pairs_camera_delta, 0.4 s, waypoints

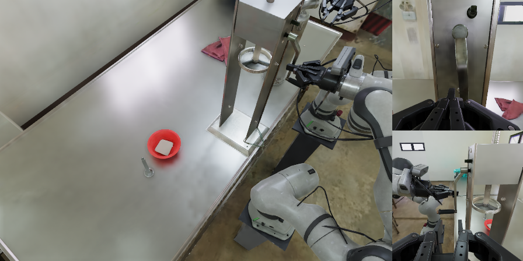R 496 -414 917, -61 78 -14, -77 -54 34, 30. L 332 -223 860, -78 -42 46, 61 -68 41, 0. Camera 1198, -1 -52 -85

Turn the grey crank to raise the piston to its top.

R: position x=+0 y=+0 z=+0 rotation rx=+0.5 ry=-0.3 rz=-0.1 grip=+1 | L: position x=+36 y=-45 z=+15 rotation rx=+0.4 ry=+0.5 rz=+0.4
